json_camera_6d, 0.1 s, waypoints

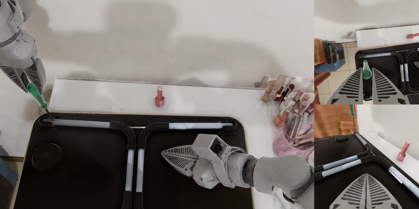R 26 131 886, -69 -3 72, 49 -75 44, 0. L -272 -39 761, 2 51 86, 98 13 -11, 24. Camera 856, 0 -50 -86
{"right": {"position": [0.026, 0.131, 0.886], "rotation": [-0.527, -0.659, -0.537, 0.493, -0.751, 0.439], "gripper": 0.000}, "left": {"position": [-0.272, -0.039, 0.761], "rotation": [0.171, -0.849, 0.500, 0.985, 0.135, -0.108], "gripper": 0.024}}

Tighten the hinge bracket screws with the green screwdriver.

{"right": {"position": [0.028, 0.133, 0.887], "rotation": [-0.530, -0.661, -0.531, 0.494, -0.750, 0.440], "gripper": 0.000}, "left": {"position": [-0.272, -0.034, 0.761], "rotation": [0.171, -0.843, 0.509, 0.985, 0.134, -0.109], "gripper": 0.000}}
